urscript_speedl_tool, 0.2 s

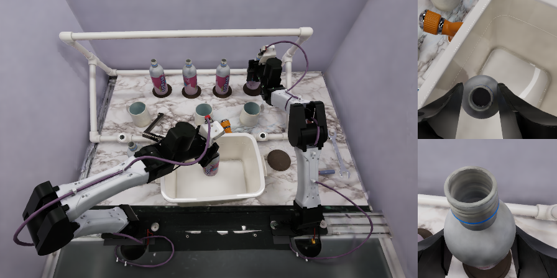R 223 728 790, -15 18 97, 99 0 15, 64. L 16 671 340, 74 47 49, 55 0 -83, 45. Camera 855, 0 87 49, 100 0 0

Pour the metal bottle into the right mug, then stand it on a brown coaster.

speedl(in_tool([-0.004, -0.001, -0.003, 0.00, -0.01, 0.00]), a=5) # right
rq_move(96) # right
speedl(in_tool([0.000, -0.002, -0.002, 0.00, 0.00, 0.00]), a=5) # left
rq_move(132) # left
